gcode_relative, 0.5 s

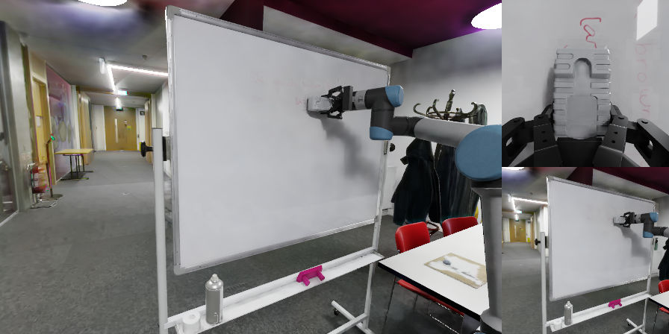R 741 14 780, 97 22 -4, 4 0 100, 52. Camera -25 797 639, 87 -48 -14, -48 -88 3

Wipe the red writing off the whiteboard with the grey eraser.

G91 G1 X0.0 Y29.3 Z-0.9 A0.0 B0.0 C1.2 S12.0
